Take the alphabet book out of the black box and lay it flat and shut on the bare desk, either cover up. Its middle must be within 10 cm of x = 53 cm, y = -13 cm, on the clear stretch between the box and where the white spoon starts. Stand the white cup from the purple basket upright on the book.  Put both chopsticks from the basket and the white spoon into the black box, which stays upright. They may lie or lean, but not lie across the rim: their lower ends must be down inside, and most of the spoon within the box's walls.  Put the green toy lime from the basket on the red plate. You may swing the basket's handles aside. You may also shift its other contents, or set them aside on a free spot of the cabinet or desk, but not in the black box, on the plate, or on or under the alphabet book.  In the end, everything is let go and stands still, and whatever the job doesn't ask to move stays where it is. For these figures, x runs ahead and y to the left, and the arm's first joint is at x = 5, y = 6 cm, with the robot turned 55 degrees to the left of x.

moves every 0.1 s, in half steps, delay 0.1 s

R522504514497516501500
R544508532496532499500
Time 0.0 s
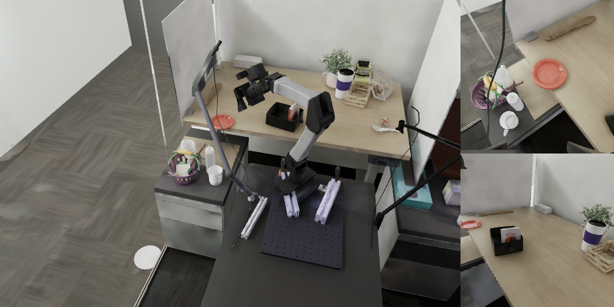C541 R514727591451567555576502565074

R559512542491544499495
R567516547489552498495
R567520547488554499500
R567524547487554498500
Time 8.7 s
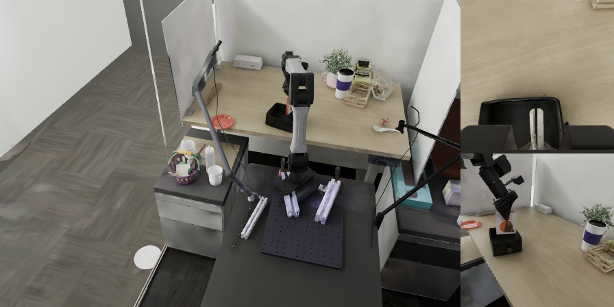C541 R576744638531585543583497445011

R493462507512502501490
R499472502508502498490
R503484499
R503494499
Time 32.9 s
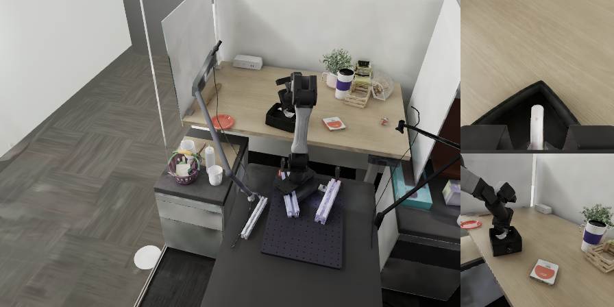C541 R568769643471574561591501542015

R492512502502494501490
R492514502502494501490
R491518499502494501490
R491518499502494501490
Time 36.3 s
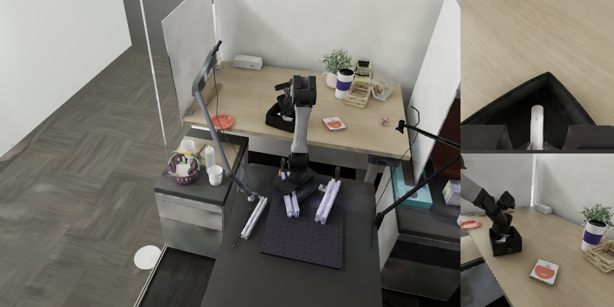C541 R567775643469574560590502544035

R501496503
R501496503
R501496503
R502496504
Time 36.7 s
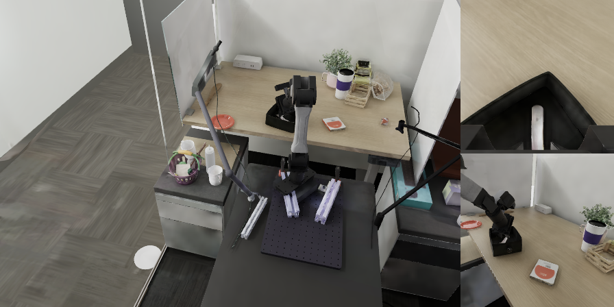C541 R567775643470574560590501544034

R501496503
R501496503
R501496503
R501496503
R501496503
R501496503
R501496503
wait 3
R497470508502500501500
R494440513503502502500
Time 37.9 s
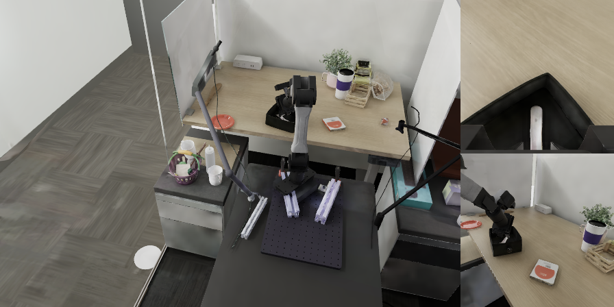C541 R567774643470575559590501544034

R493406522507502500500
R492386523509502501500
R468386508508498498500
R446400488507494497500
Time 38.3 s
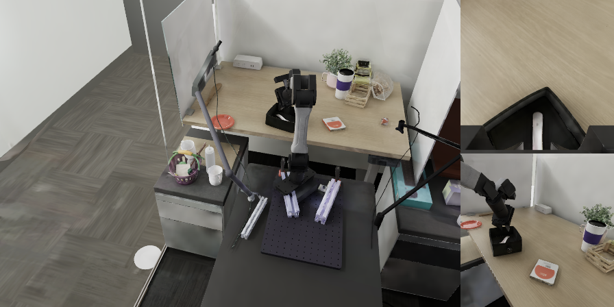C541 R565759645470574560589500545034

R423444471504490498500
R420480468505488496500
R425508465501490496500
R452524463495496497500
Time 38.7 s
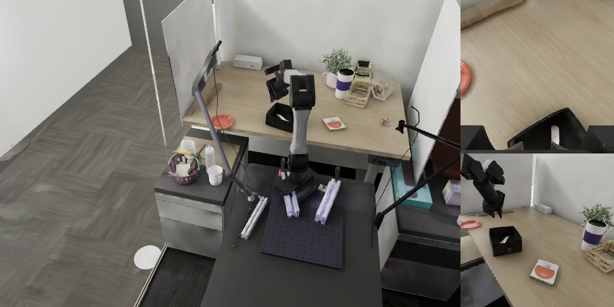C541 R551749642466572561584494554034

R453536459493498496500
R448534458496496495500
R434532451496494495500
R448526458497496498500
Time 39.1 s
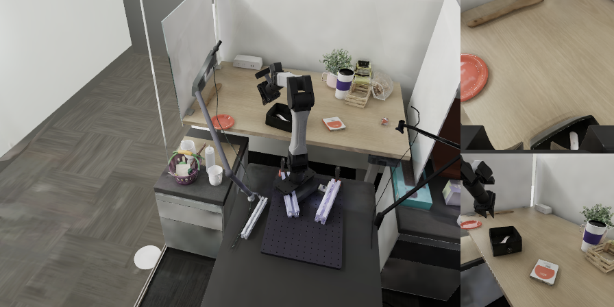C541 R540752637464573559580491560034

R453526459497496498500
R451528458496496495500
R436532452497494493500
R452530461496496495500
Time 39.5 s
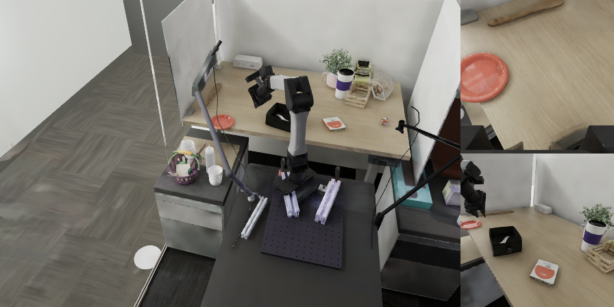C541 R528753633462573557575488565034

R454530460496496495505
R454530460496498495505
R440534453497494493500
R454532460496496495500
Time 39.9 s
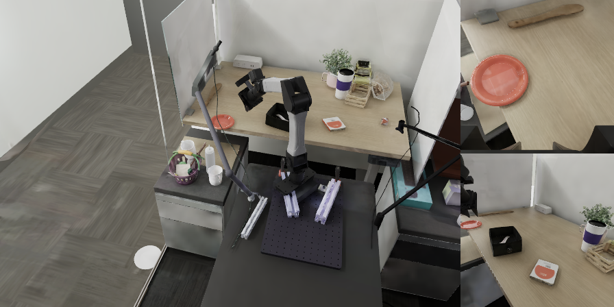C541 R517754628460573556570485570039

R458534462494496494500
R455538463496498492500
R439542457496494492500
R454544465494496494500
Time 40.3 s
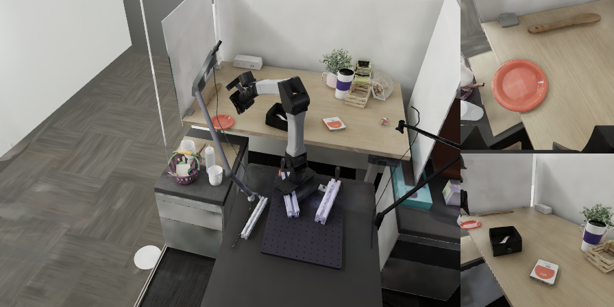C541 R507754622458572555565481574039

R455550470493498493500
R451554472492498490500
R435554468495496489500
R448540477496498492500
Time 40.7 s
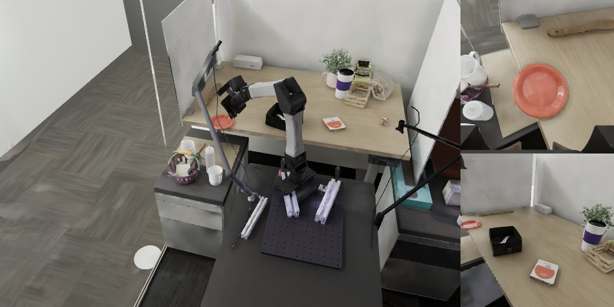C541 R497759616458574552559479578039

R448534485498500496500
R442534490499500497500
R427542483499498494500
R446542483
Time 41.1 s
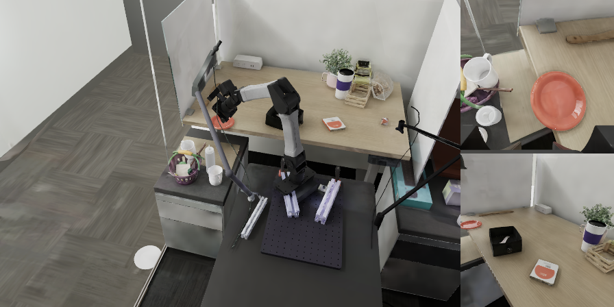C541 R486761613457574551555476580039

R447544486498502496500
R444548494497504498500
R429552491497502498500
R446550491
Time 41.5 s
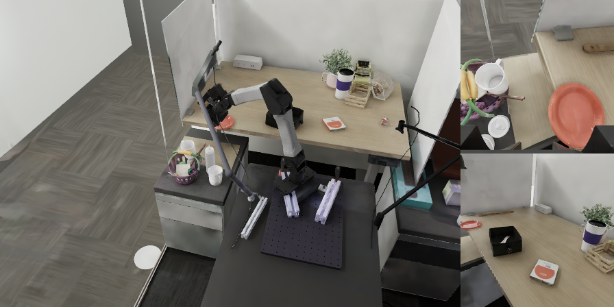C541 R475765611457575551552475582039

R448554492
R443556498496506499500
R435562497496506499500
R450560493497506498500
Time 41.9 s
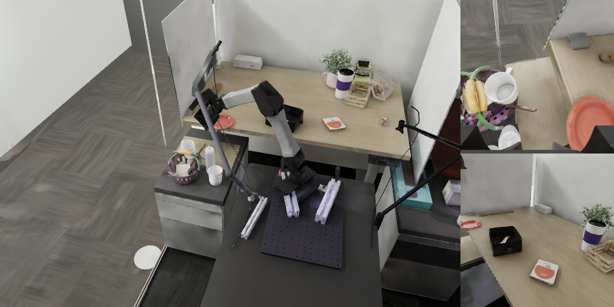C541 R465770610457575550551475582039

R458556494497506498500
R464548500496506499500
R467546502497506501500
R474546499496506499500
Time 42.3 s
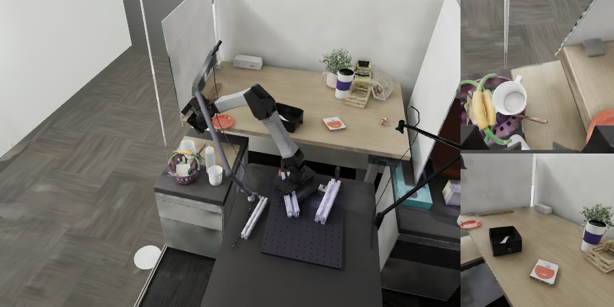C541 R458774609457575550551474582039

R479548496495506497500
R482546498494506498500
R488544497495504497500
R491544496495504497500
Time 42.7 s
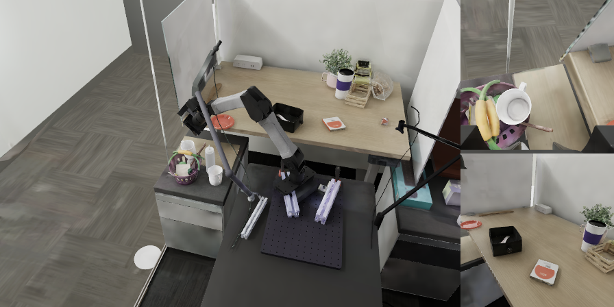C541 R454776609456574551552474582039

R491544496495504497500
R489546495493504496500
R493544496493504496500
R501542496493504496500
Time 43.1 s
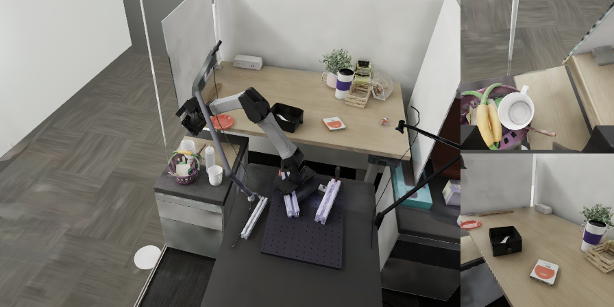C541 R451777609456574551552474582039

R505538496495504497500
R505538496495504497500
R505538496495504497500
R505538496493504496500
R505534496495504497500
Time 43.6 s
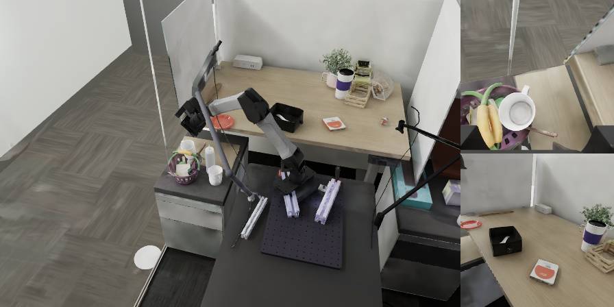C541 R452779609457575551552475581039

R502522497
R501506498
hold
hold
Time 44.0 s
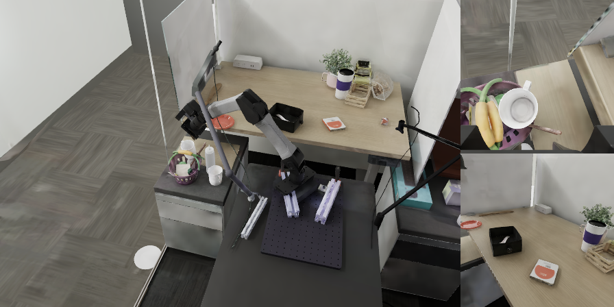C541 R452782608459576550553475581039

R489514512501500503500
R479528524501500506500
R475542534
R477550538499500504500
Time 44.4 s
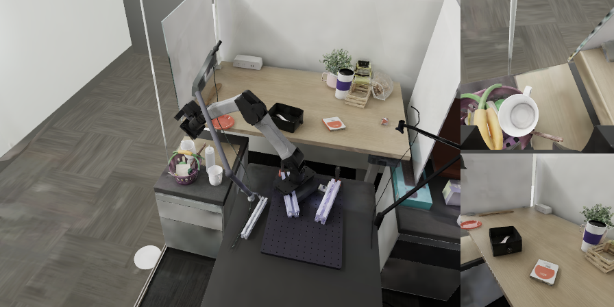C541 R449785610457575551554476581039

R476546539498500506500
R475540541498498506500
R487524534498498506500
R494522534
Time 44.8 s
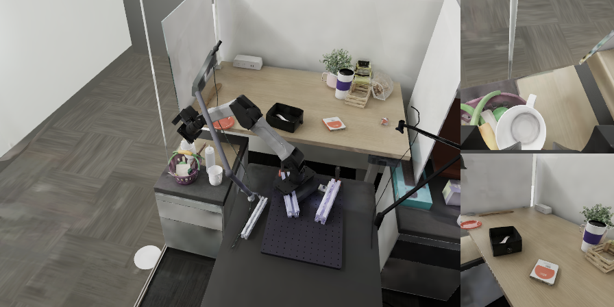C541 R444793614456574551554477581039

R497524529
R497528529
R503522524
R504520522
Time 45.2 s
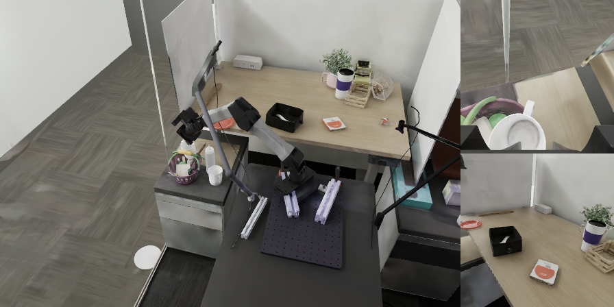C541 R443797616455574551555477581039

R501514524
R499512526
R501514524
R503518524
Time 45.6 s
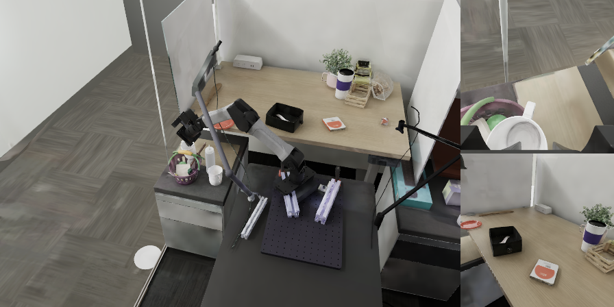C541 R442800617455573551555478580039

R503518524
R504514522
R506506521
R507500519
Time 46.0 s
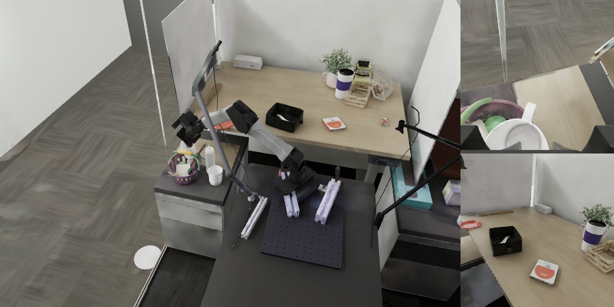C541 R442802618456574551555478580039

R507498519
R507498519
R507500519
R506498516
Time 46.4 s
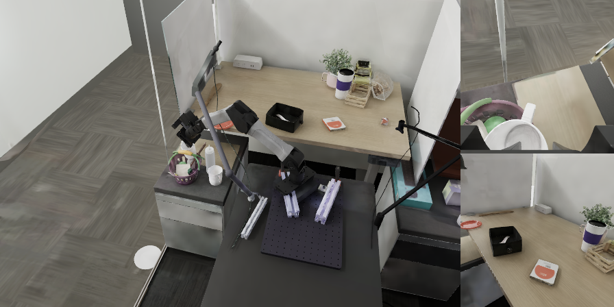C541 R442802619455574550555478581039

R503500509
hold
R498502496
R498502496
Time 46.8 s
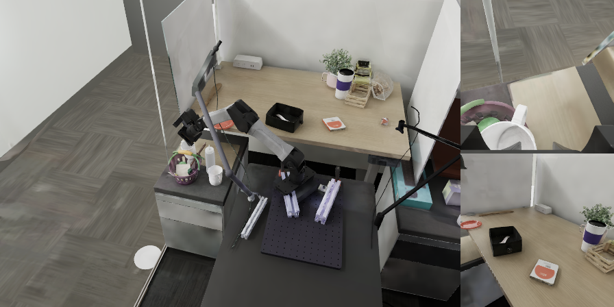C541 R443802621455573551554478581039

R498502496
hold
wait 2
R500500500500502500461
R500500500500502500461
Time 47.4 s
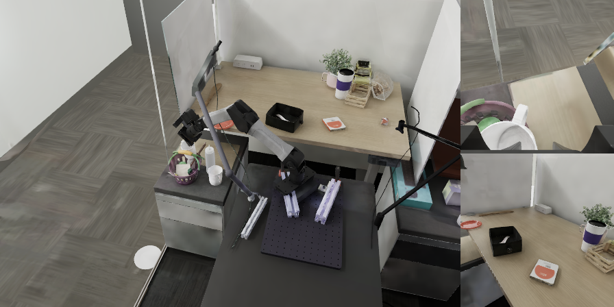C541 R443802621454573550554478581023

R500500500500502500477
R501502498500500500494
R503502499500500500494
R503502499500500500494
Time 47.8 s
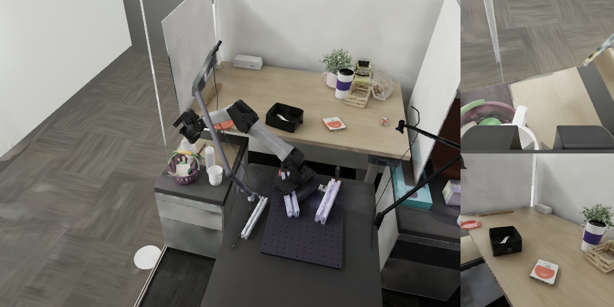C541 R443802621454573550554478581006

R502482504
R503464507
R502444508501500503494
R501424513501500506494
R510400514498500511494
R516372516494502516494
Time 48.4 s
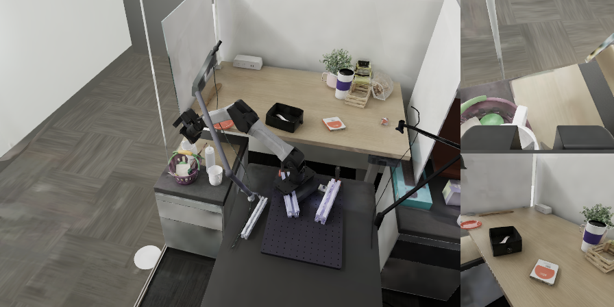C541 R445801619457576548553479582006

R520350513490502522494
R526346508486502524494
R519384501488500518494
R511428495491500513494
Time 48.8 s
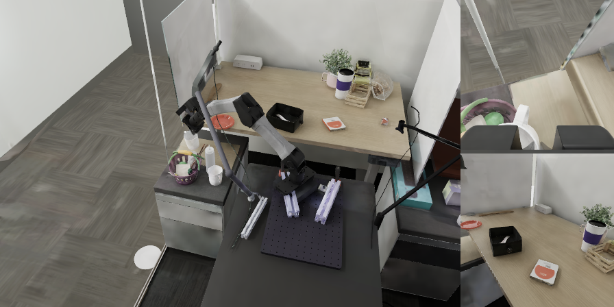C541 R448783623451575545556487582000

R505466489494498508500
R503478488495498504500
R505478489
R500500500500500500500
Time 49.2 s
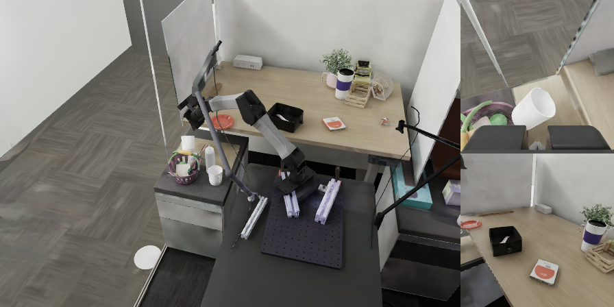C541 R448782622450575542555490583000

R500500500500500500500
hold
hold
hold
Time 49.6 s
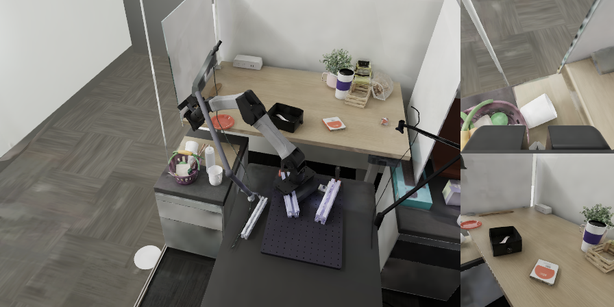C541 R448782622450576542555490583000

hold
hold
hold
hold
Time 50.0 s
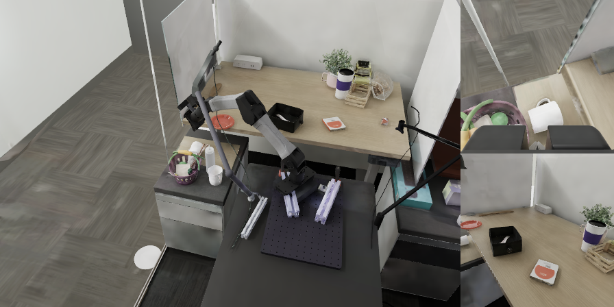C541 R448782622450576542555490583000

hold
hold
hold
R507500500503486495514
R513502499504470491508
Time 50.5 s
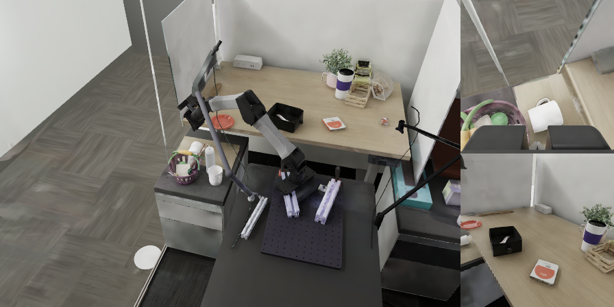C541 R448782622450576542555490583001

R521504497506458487509
R527504499507452486500
R529500500510450485510
R524490499512448486500
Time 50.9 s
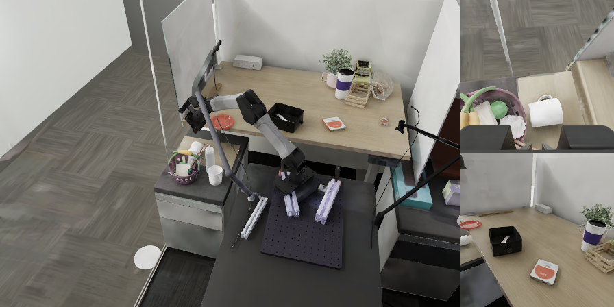C541 R452785621448579532536486592012

R520482499513446487508
R518478498512444489506
R519478501512444489508
R517478504513444492505
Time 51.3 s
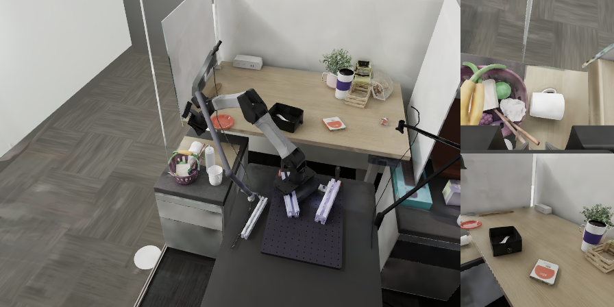C541 R456787619449584520511483598021

R512474508516444494509
R507470512516444494505
R507468512516444494508
R501466517518444498505
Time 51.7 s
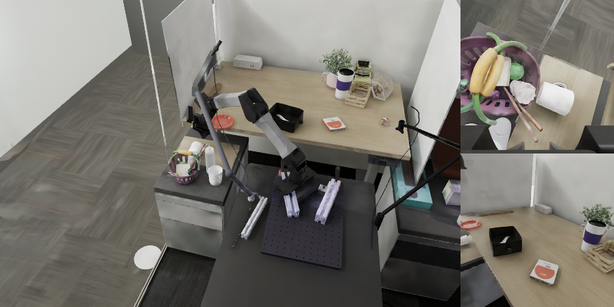C541 R461788618452588508484483597031

R502474518518444498508
R509484516515446496505
R505488518515446496507
R501496520516446494500
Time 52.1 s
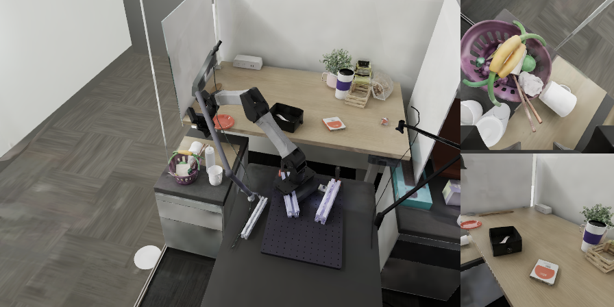C541 R464785618456590499459481589041

R498512521514446493500
R498530518511450491500
R499538516507460493500
R498538518507464493500
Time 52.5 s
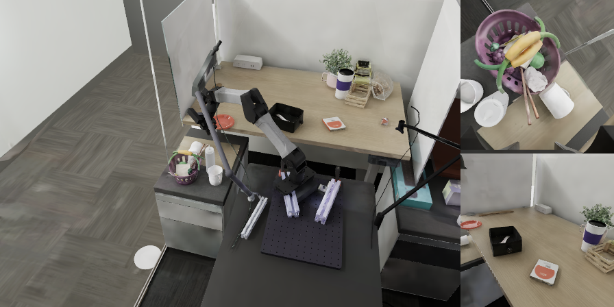C541 R464785619461592493439479576043

R498532518509464494500
R497530519509464494500
R496526517508472496500
R496524517506482499500
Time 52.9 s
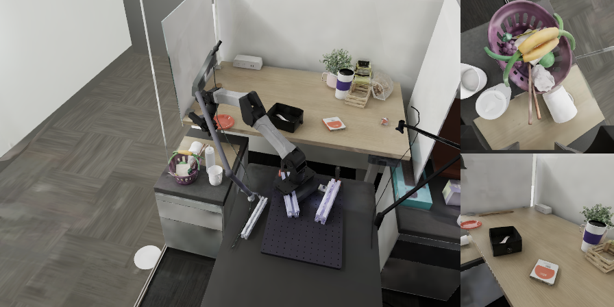C541 R464787620465593489427480566043

R500520514503490499500
R502518511
R501518510
R502520508
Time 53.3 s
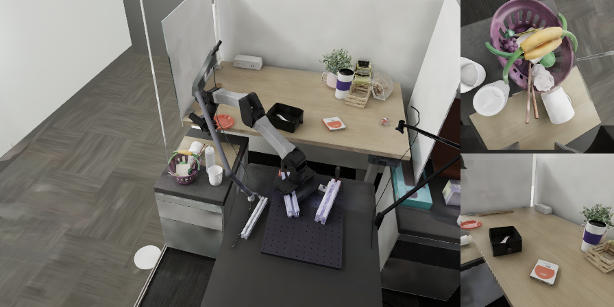C541 R464787621465593489425479563043

R502520504
R503512502
hold
hold
